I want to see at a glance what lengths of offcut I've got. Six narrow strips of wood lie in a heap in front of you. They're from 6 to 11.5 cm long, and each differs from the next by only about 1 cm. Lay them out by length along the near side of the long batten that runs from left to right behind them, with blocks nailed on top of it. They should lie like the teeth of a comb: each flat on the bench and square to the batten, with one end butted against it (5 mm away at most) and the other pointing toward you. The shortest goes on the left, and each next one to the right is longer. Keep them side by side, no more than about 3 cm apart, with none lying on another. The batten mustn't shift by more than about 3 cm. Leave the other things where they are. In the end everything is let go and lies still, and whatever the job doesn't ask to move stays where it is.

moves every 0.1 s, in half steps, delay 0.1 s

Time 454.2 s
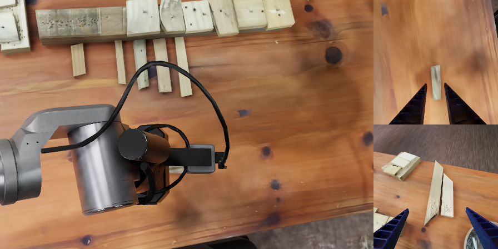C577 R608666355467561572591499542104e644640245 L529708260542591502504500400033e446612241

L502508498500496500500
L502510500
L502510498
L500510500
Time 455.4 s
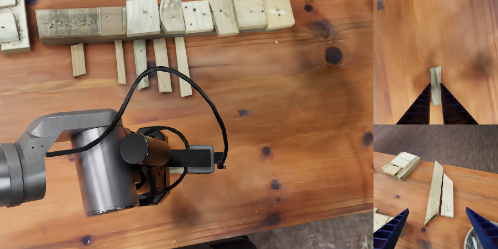C577 R608666355467561572591499542104e644640245 L529711260542591503506500400016e447615240

L500500498500500500485
L500500498500500500485
L500500498500500500485
hold
hold
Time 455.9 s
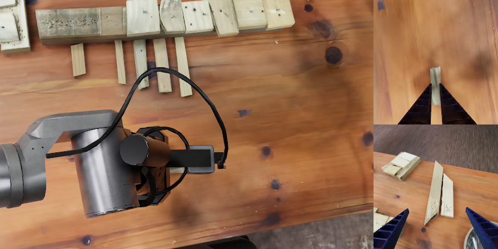C577 R608666355467561572591499542104e644640245 L529711260542591503506500400016e446615240

L500498500
L500496500
L499476504500484500490
L496456507500468500490
L485454523500466500490
L473460537500466498490
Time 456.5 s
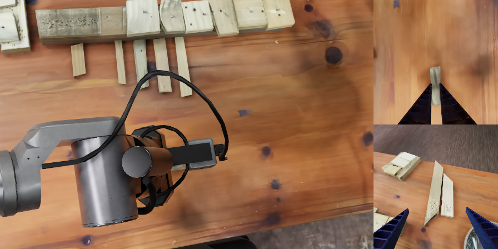C577 R608666355467561572591499542104e644640245 L528704262541591510525499403016e444613238

L462474551502464500490
L459488555502466500490
L457496558500464500490
L452500559500462500490
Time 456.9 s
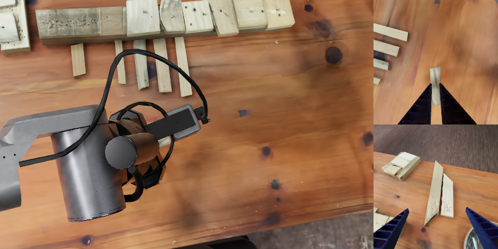C577 R608666355467561572591499542104e644640245 L520701272537591520549499413016e441611234

L454502560502464500490e493508484
L454502560502464500490e495512485
L458504554500462500490
L462504553502464500490
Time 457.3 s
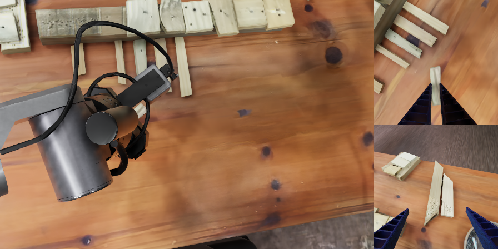C577 R608666355467561572591499542104e644640245 L510702284529591529571500430016e440612232

L469506547502464500490
L472506543500464500490
L478506536500466500490
L478506536502464500490
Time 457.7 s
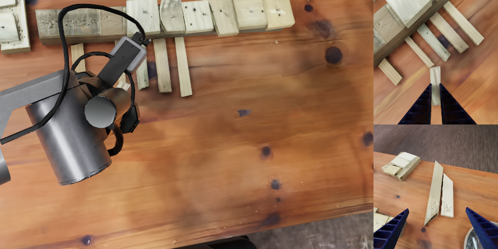C577 R608666355467561572591499542104e644640245 L504703292520591537588500452016e442615233

L483510529500464498490
L486510528500464500490
L489508524500464500490
L491506521502466500490e520534502
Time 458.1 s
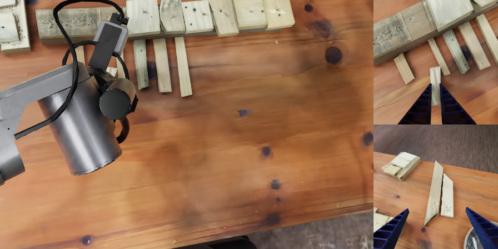C577 R608666355467561572591499542104e644640245 L501705298510591541597500477016e445620234

L493504513502480500490e513524497
L498506510500480498490
L493506515500472500490
L498504510500480500490
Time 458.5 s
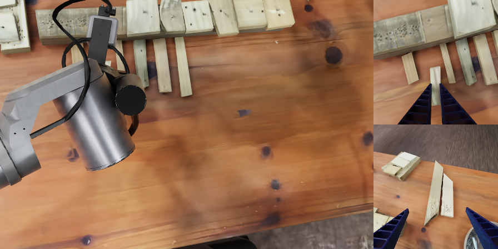C577 R608666355467561572591499542104e644640245 L500707300502591542600500496016e448625235

L498502510500478500490
L495504511500470500490
L498502510502480500490
L496502509502492500490
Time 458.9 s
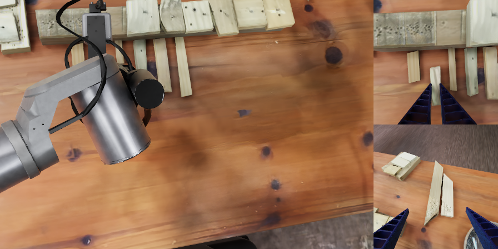C577 R608666355467561572591499542104e644640245 L499708301495591542599500512016e451628236

L496504509
L498502508
L501500506
L501498504
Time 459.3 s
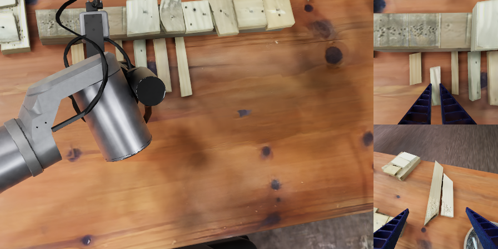C577 R608666355467561572591499542104e644640245 L498708302494591542599500514016e452628237

L501498504
L501498504
L501498504
L502498502
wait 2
L500502510
L498504518
L497502512
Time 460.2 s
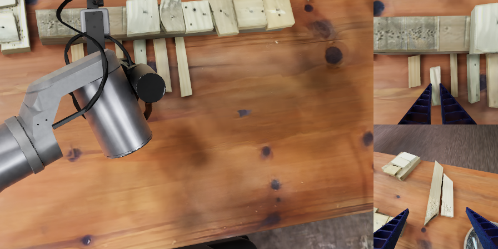C577 R608666355467561572591499542104e644640245 L498709304494591542599500513016e453628237

L498504510
L499506512
L498504510
L498502508
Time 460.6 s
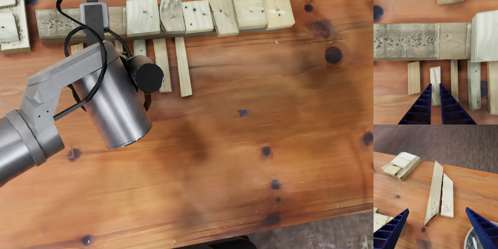C577 R608666355467561572591499542104e644640245 L498709307494590542599500514016e454628238

L498504510
L498504508
L499504506
L501506506
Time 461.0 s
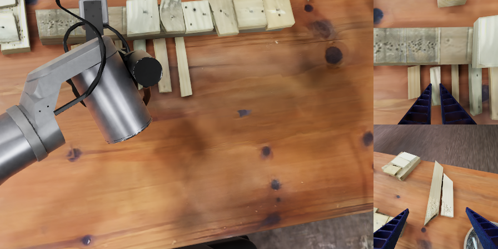C577 R608666355467561572591499542104e644640245 L498710308494591542599500514016e455629239

L499506504
hold
hold
hold
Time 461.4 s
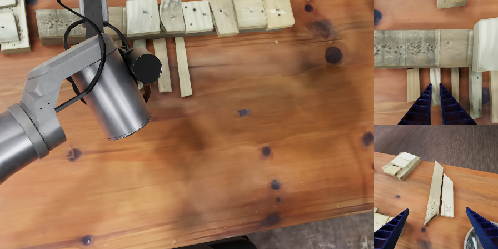C577 R608666355467561572591499542104e644640245 L498710309494590542599500514016e455629239

L500500498498502500519
L500500498498502500519
L498496502500500500514
L496494499
L498472498
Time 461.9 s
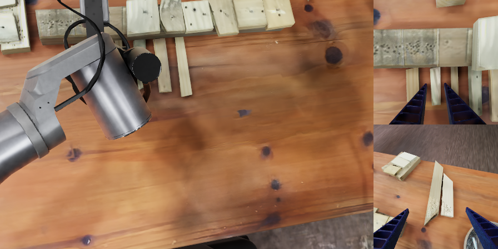C577 R608666355467561572591499542104e644640245 L498710309494591542599500513033e454628240

L503452497
L517440489
L527440477
L535450471
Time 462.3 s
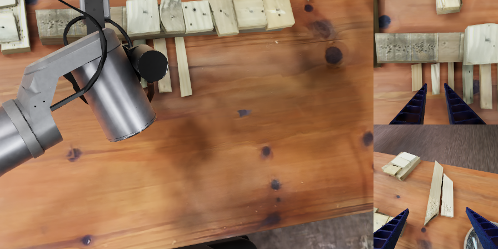C577 R608666355467561572591499542104e644640245 L500700306494591541599500514033e453625240

L533458468
L531468470
L531474472e510510502
L528480473e510510502
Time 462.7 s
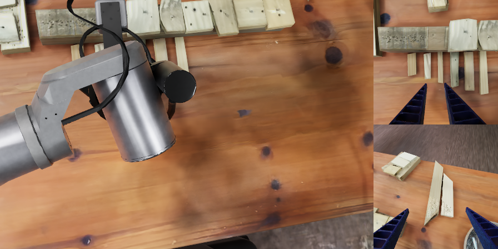C577 R608666355467561572591499542104e644640245 L506693300494591542599500513033e453624241

L526484475
L521484480
L520486482
L513492488
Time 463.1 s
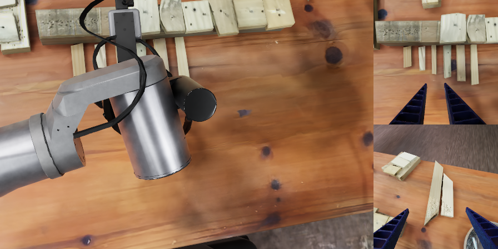C577 R608666355467561572591499542104e644640245 L510690296494591542599500514033e455625242

L512494490
L510492490e501484515
L510494492e499480516
L506494493
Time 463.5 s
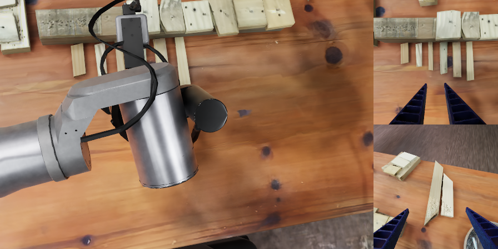C577 R608666355467561572591499542104e644640245 L512689294495591542599500513033e455624244

L508494492
L508494492
L510496490
L508496490e501482515
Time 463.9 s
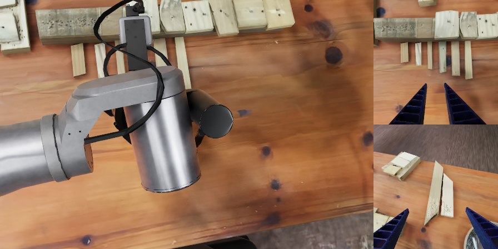C577 R608666355467561572591499542104e644640245 L513688293494591542599500514033e456623245

L506496493e499480512
hold
hold
hold
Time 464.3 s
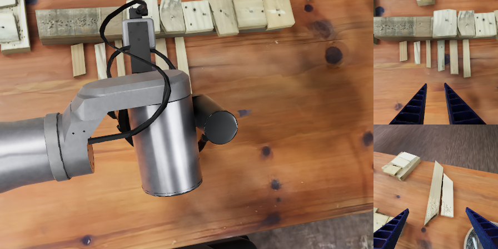C577 R608666355467561572591499542104e644640245 L514687292495591542599500513033e456621246

hold
hold
hold
hold
hold
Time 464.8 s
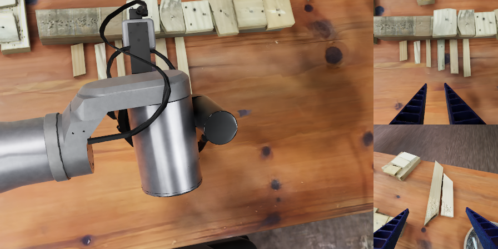C577 R608666355467561572591499542104e644640245 L514687292495591542599500513033e456621246

hold
hold
hold
hold
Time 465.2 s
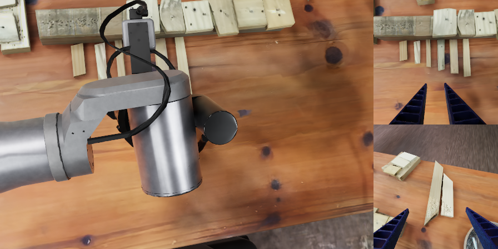C577 R608666355467561572591499542104e644640245 L514687292495591542599500513033e456621246

hold
hold
hold
hold
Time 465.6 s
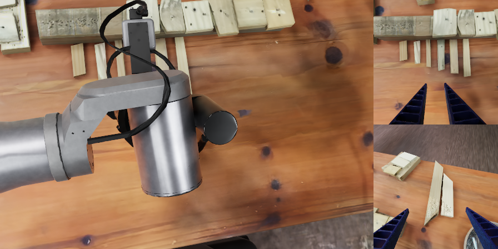C577 R608666355467561572591499542104e644640245 L514687292495591542599500513033e456621246

done
